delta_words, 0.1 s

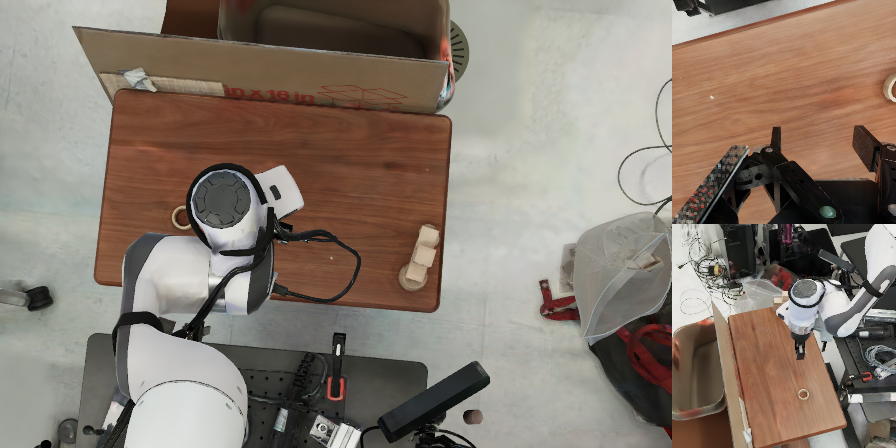R -134 1289 130, 1 100 1, -95 0 30, 65. Camera 1411, 0 99 10, 100 0 0

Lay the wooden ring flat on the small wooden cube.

R left 32 down 7 away 7 tipaway 0 close 1
